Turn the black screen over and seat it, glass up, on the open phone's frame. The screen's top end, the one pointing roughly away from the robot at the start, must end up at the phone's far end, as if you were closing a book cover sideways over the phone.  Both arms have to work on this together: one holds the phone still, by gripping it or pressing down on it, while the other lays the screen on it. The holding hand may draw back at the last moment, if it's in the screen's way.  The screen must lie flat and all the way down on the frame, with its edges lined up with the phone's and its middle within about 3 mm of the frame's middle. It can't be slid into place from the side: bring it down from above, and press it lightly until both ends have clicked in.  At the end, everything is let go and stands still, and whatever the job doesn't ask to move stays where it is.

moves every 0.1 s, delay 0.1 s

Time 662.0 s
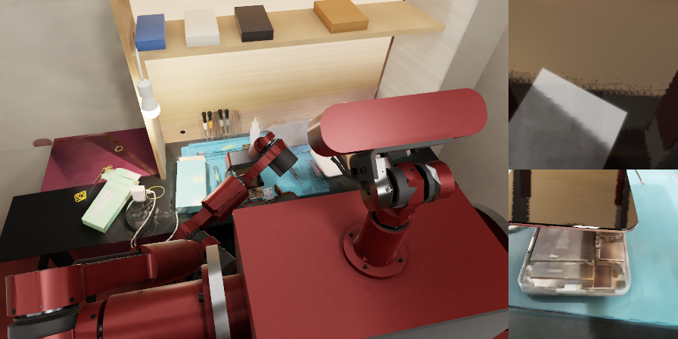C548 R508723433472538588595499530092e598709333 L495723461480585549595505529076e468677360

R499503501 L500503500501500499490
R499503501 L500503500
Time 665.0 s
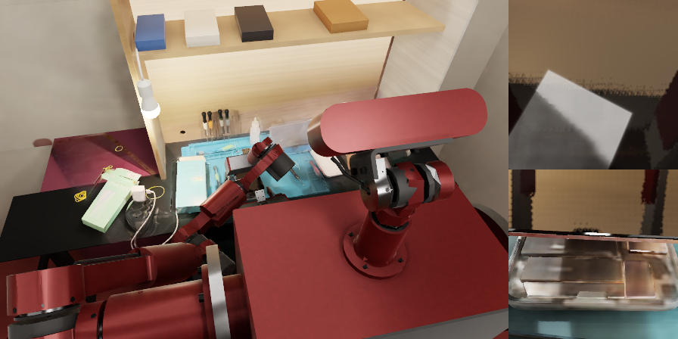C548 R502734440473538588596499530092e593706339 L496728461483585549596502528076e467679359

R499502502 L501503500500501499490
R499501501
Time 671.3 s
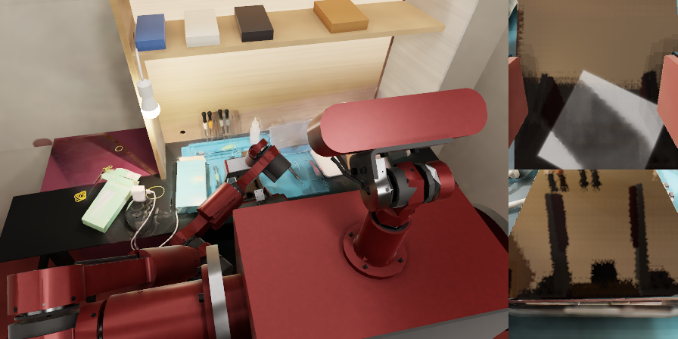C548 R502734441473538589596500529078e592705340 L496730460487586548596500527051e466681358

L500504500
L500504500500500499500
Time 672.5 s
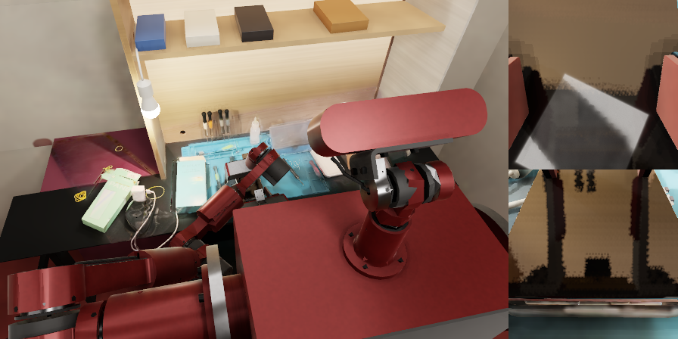C548 R502734441473538589596500529078e592705340 L496733460488586549596498527051e466682357

L500503499
L500504500
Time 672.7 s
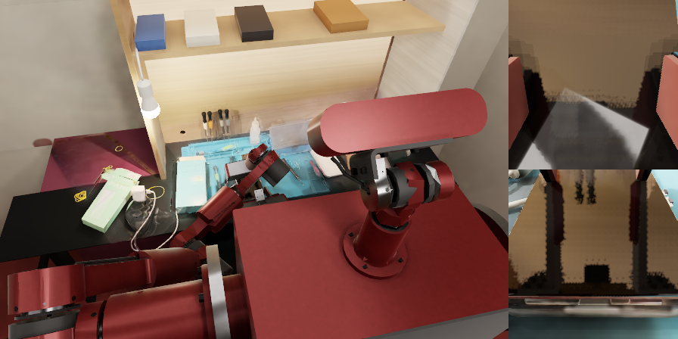C548 R502734441473538589596500529078e592705340 L496734460488586550596498527051e466682357

L500503500
hold
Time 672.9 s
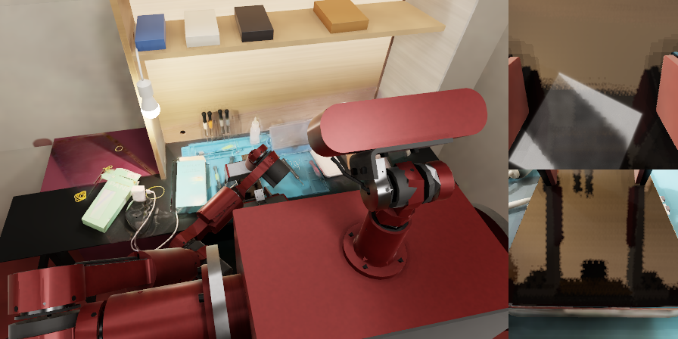C548 R502734441473538589596500529078e592705340 L496734460488586550596498527050e466682357

hold
hold
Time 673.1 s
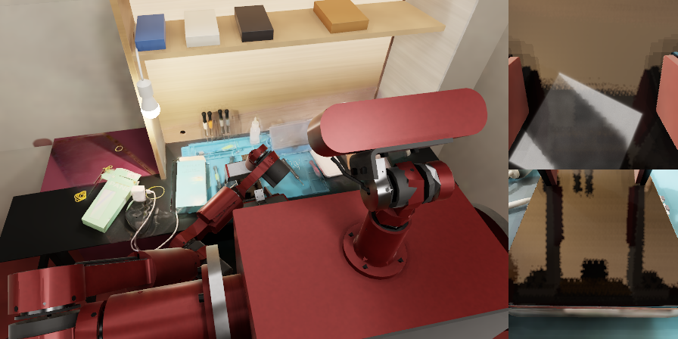C548 R502734441473538589596500529078e592705340 L496734460488586550596498527050e466682357

hold
R500500500500500500515 L500495500
R500500500500500500515 L500489500
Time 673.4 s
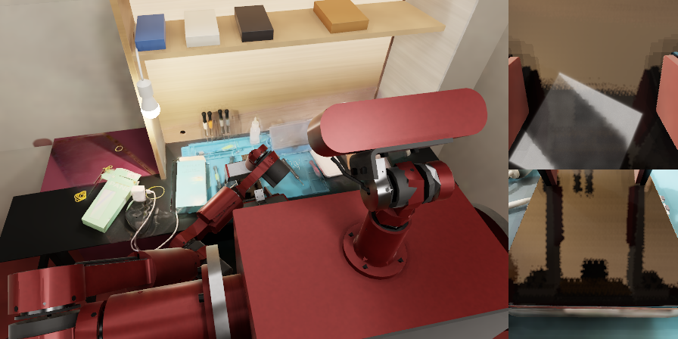C548 R502734441473538589596500529083e592705340 L496734460488586550596498528050e466682357

R501495498 L498487499500500500540
R501490497 L496487499500500500540
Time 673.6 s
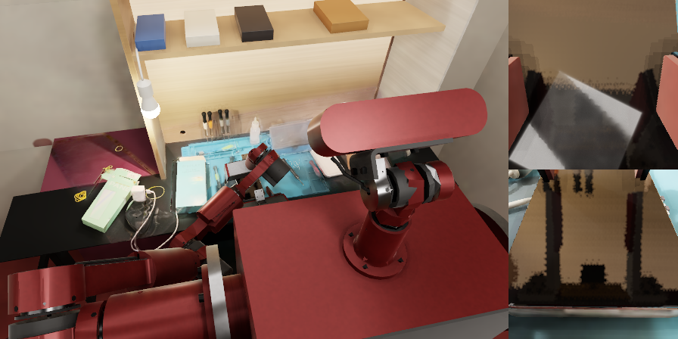C548 R502734441474538589596499529092e592705340 L496732460488586549596498528063e466682357

R501489495 L496488498500500500516
R502489494 L497488498
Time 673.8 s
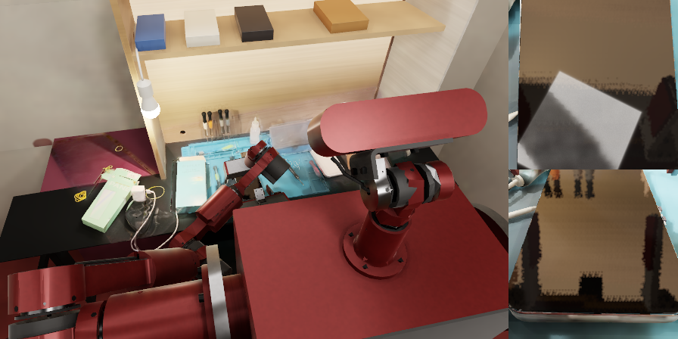C548 R502732440473538589596499529092e592705340 L496730459488586549596498528091e465682357

R502489494 L497487498
R502489494 L496487498
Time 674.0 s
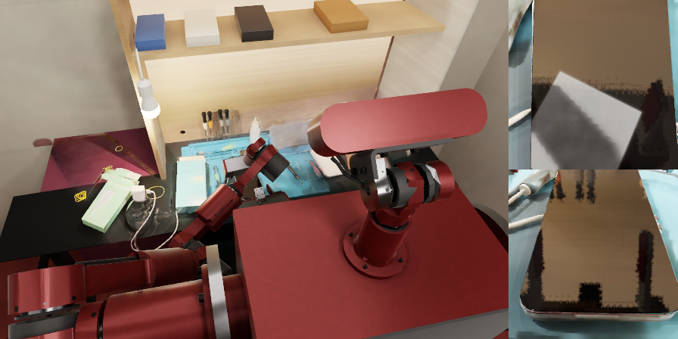C548 R502729439473538589596499529092e592706339 L495727459488586549596498528091e465682357

R502489494 L496488498
R502489493 L496487498
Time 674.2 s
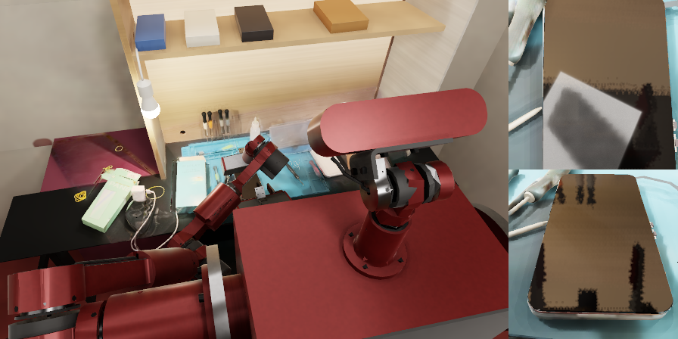C548 R502727438473538589596499529092e592706338 L494724458488586549596498528091e465682357

R502489493 L496487498
R502488494 L496487498
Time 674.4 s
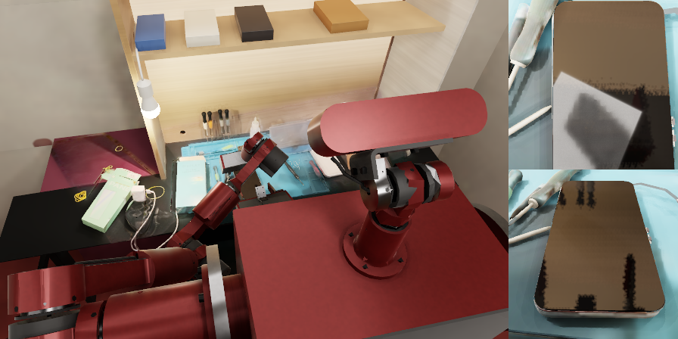C548 R503724436473538589596499529092e593706336 L493721458488586549596498528091e464682357

R501493497 L498493499
hold
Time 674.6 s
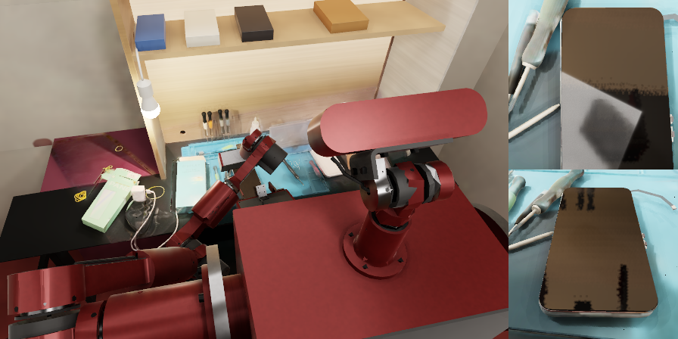C548 R503722435473538589596499529092e593706336 L493719457488586549596498528091e464682357

hold
hold
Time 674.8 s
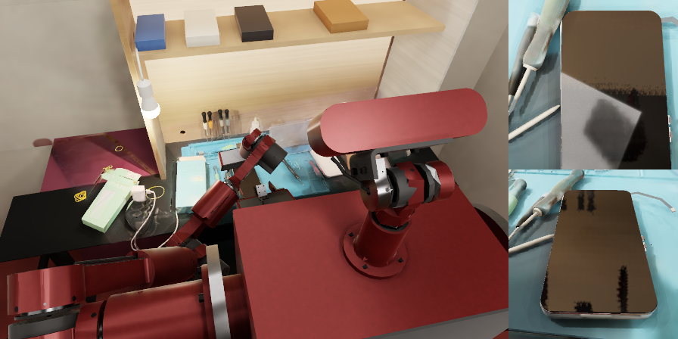C548 R503721435473537589596499529092e593706336 L493718457488586550596498528091e464682358

hold
hold
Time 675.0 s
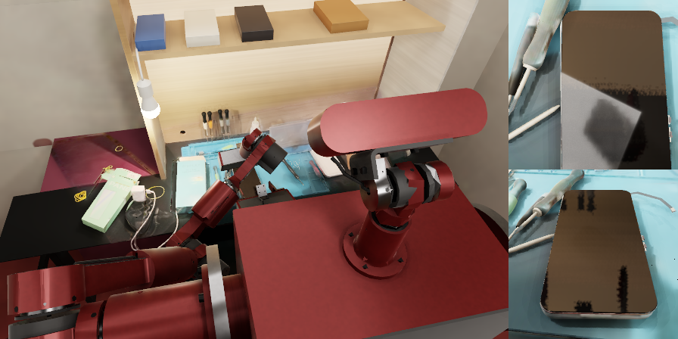C548 R503721435473537589596499529092e593706336 L493718457488586550596498528091e464682358

hold
hold
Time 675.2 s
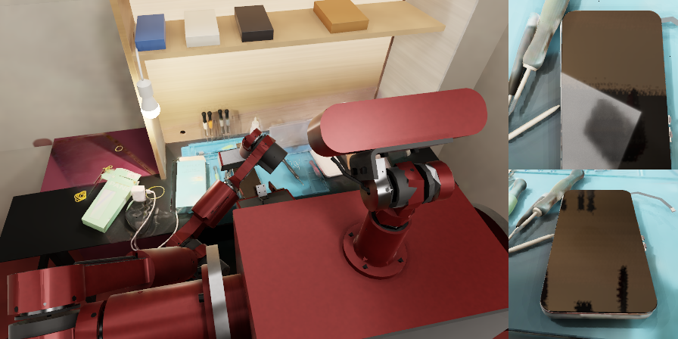C548 R503721435473537589596499529092e593706336 L493718457488586550596498528091e464682358

hold
hold
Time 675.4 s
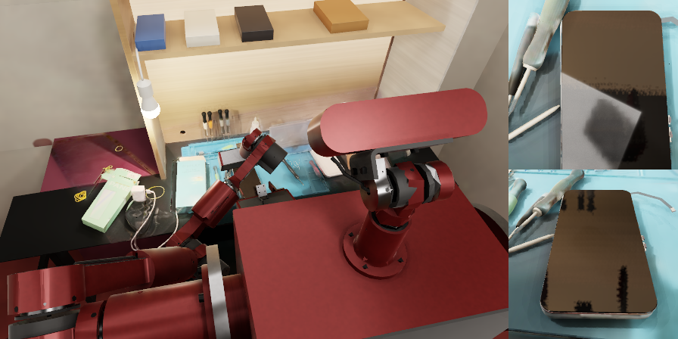C548 R503721435473537589596499529092e593706336 L493718457488586550596498527091e464682358

hold
hold
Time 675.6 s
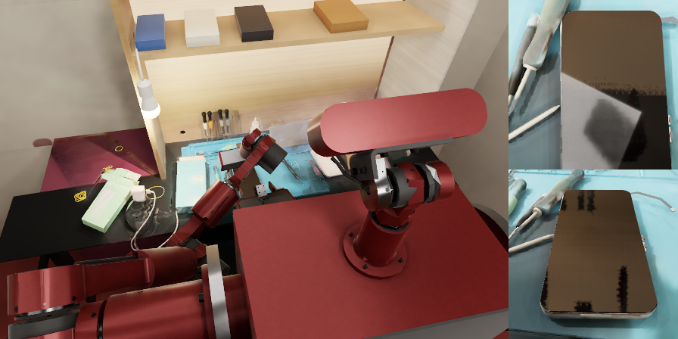C548 R503721435473537589596499529092e593706336 L493718457488586550596498527091e464682358

hold
hold
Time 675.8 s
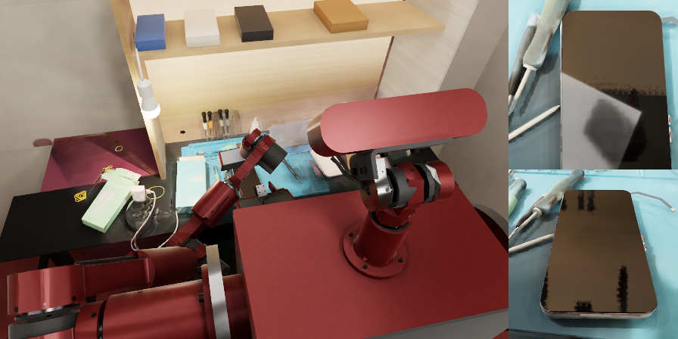C548 R503721435473537589596499529092e593706336 L493718457488586550596498527091e464682358

done
